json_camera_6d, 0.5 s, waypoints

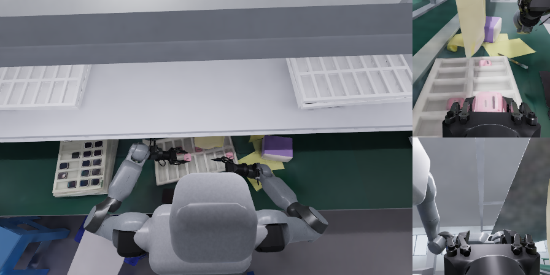R 32 142 1092, -90 -15 -41, -2 -92 38, 66. L -105 114 1272, 83 12 55, 14 90 -41, 50. Camera 1343, -2 -39 -92
{"right": {"position": [0.032, 0.142, 1.092], "rotation": [0.433, -0.355, -0.828, -0.020, -0.923, 0.385], "gripper": 0.066}, "left": {"position": [-0.105, 0.114, 1.272], "rotation": [0.543, -0.420, -0.727, 0.143, 0.900, -0.412], "gripper": 0.050}}

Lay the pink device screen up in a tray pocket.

{"right": {"position": [0.033, 0.142, 1.092], "rotation": [0.434, -0.355, -0.828, -0.019, -0.922, 0.386], "gripper": 0.066}, "left": {"position": [-0.068, 0.138, 1.154], "rotation": [-0.006, -0.417, -0.909, 0.073, 0.906, -0.417], "gripper": 0.038}}
